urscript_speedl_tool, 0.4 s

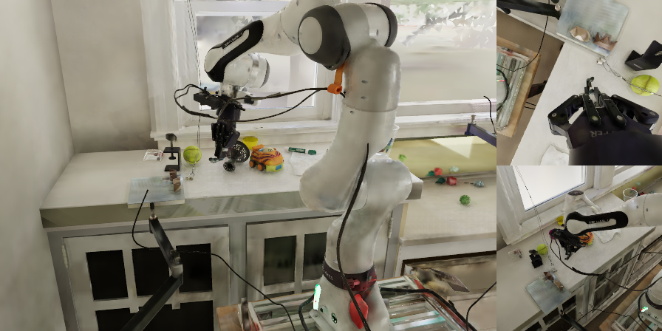R -88 440 1247, -20 97 -14, -58 0 82, 20. Camera 523, 0 36 93, 100 0 0

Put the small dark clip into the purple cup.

speedl(in_tool([-0.039, 0.059, -0.083, 0.09, -0.38, -0.61]), a=5)
rq_move(255)
